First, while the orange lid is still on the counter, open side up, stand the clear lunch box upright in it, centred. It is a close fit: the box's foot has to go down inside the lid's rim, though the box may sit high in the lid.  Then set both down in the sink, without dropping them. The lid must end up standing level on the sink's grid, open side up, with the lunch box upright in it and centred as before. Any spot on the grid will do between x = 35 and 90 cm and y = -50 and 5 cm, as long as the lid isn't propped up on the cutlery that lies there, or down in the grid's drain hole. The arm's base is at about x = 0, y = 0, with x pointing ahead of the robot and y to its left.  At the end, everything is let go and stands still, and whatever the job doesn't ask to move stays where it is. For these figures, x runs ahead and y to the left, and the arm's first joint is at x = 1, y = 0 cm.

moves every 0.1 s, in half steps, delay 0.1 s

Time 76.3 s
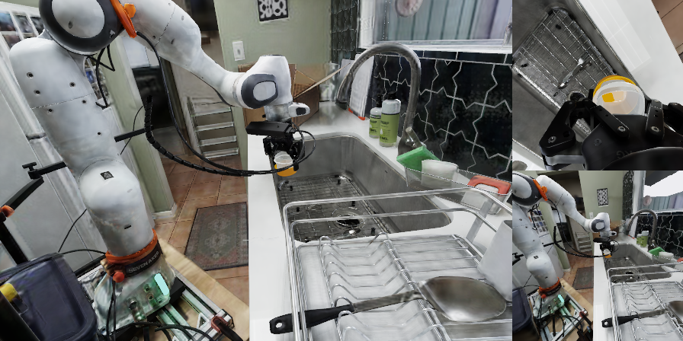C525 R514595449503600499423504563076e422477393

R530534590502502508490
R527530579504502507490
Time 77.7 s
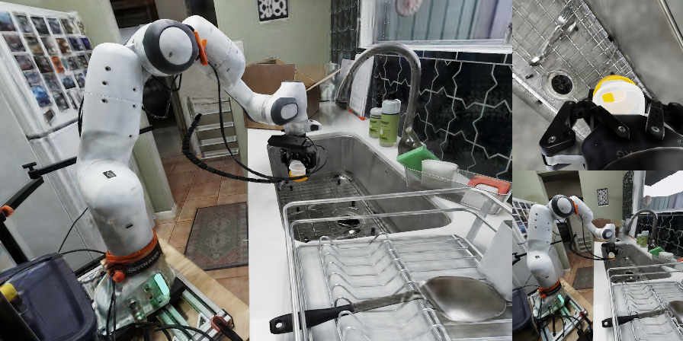C525 R528619478501600498423502564076e446494416

R528554573
R530556577
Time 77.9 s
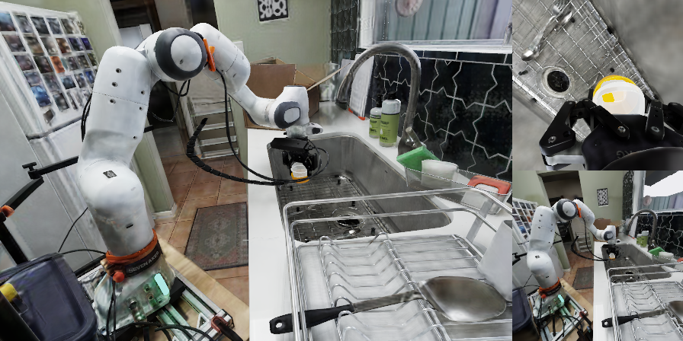C525 R530624482501600498423502563076e449498419

R533560582
R528550573
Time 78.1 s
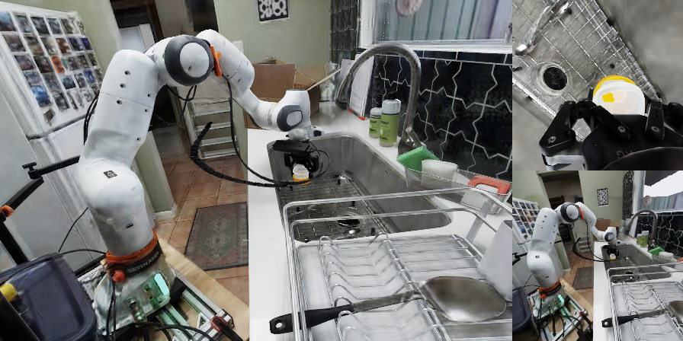C525 R532628486501600498423502564076e452502422

R527556571
R525558566
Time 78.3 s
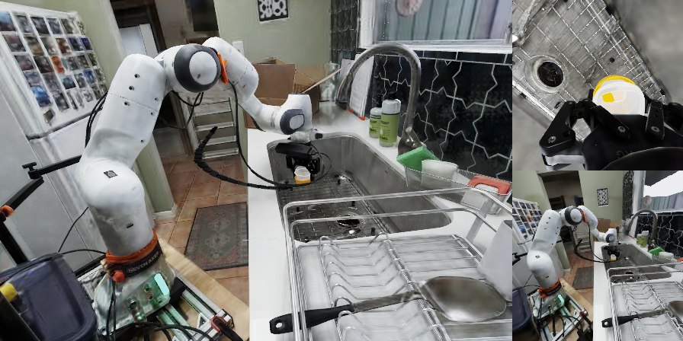C525 R534633491501600498423502564076e455508425

R521556563
R518552558
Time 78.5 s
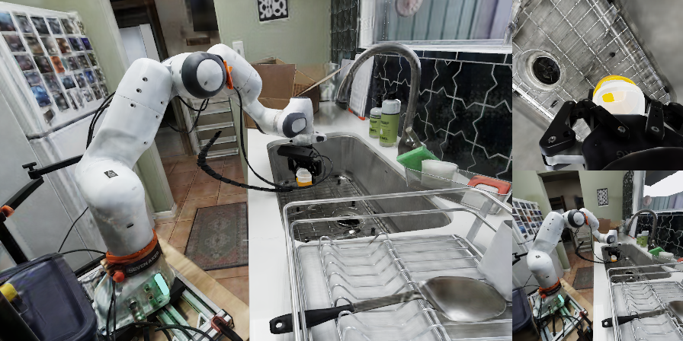C525 R536636493501600498423502564076e457511427

R514540549
R509532540
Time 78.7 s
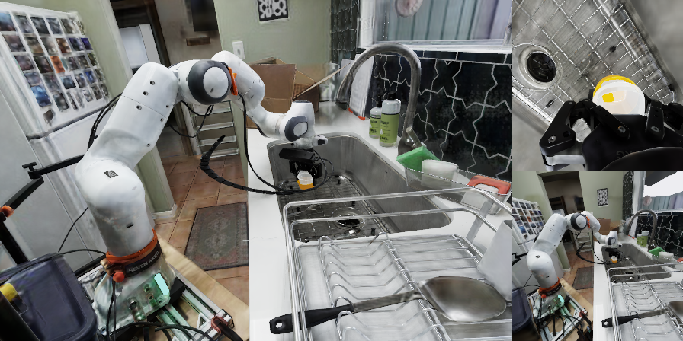C525 R537641496501600499423502564076e459516429

R504526534
R501522529
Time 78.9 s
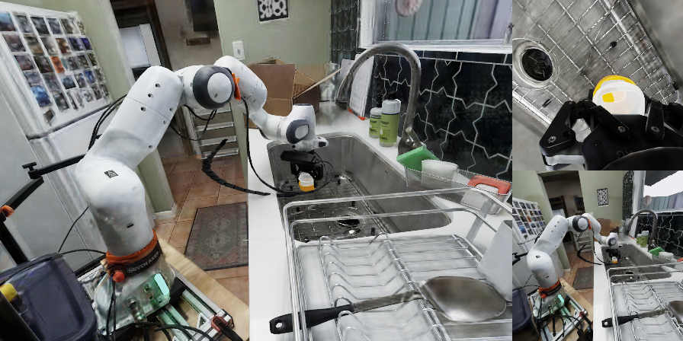C525 R538643497501600499423502564076e459518430

R498518526
R497516524
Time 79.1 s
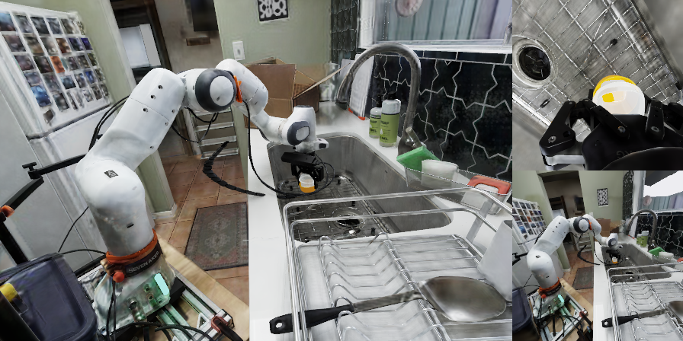C525 R538645497501600499423502564076e460520431

R496516522
R496516522
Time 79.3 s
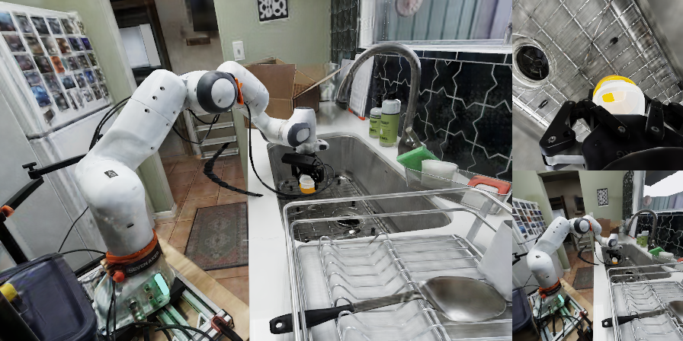C525 R538646498501600498423502564076e461521431

R496514522
R496508522
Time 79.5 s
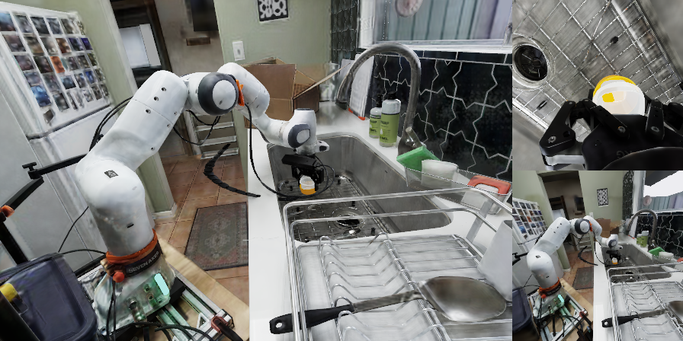C525 R538647498501600498423502564076e461522431

R495502521
R495498521
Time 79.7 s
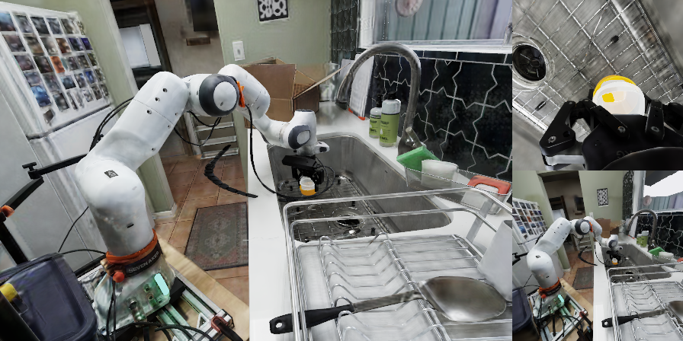C525 R539648498501600498423502564076e461523432

R494496519
R494496519
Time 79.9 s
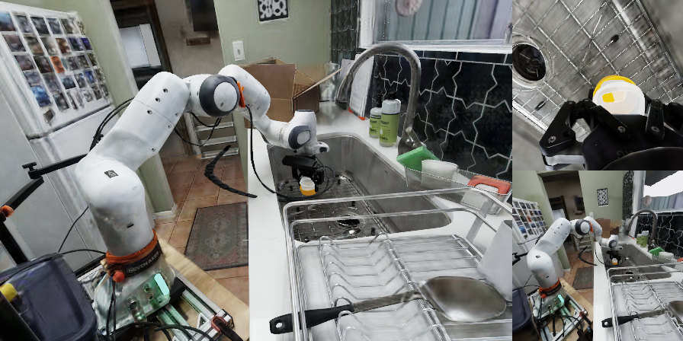C525 R539648499501600499423501564076e461523432

R494498514
R497498508
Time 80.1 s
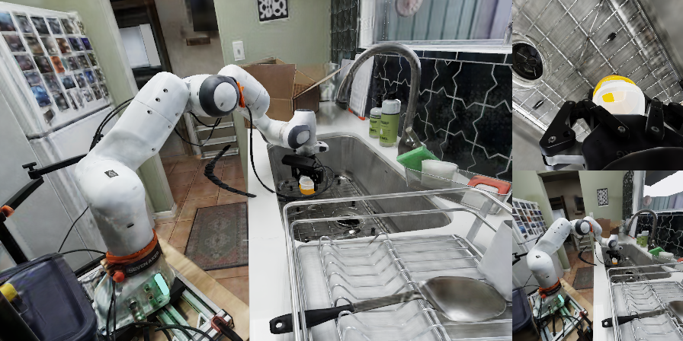C525 R538648501500600500424500564076e461523432

hold
R502500495
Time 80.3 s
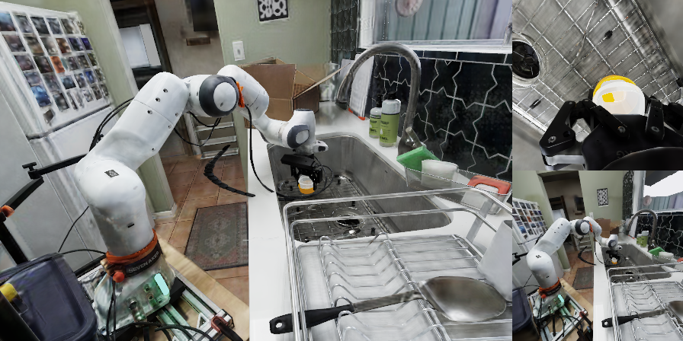C525 R538648501500600500424500565076e460523433

R502500495
R502500495
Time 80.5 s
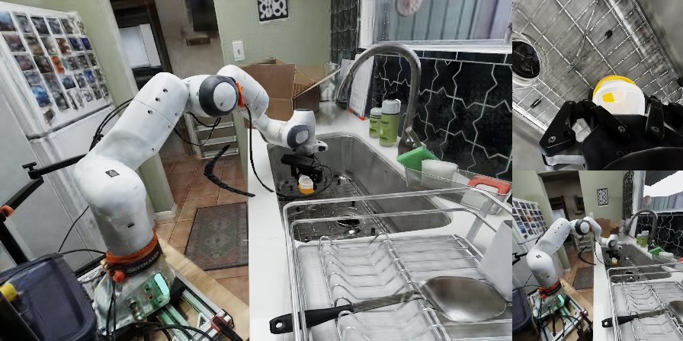C525 R538648501501600500424501565076e460523433

hold
hold
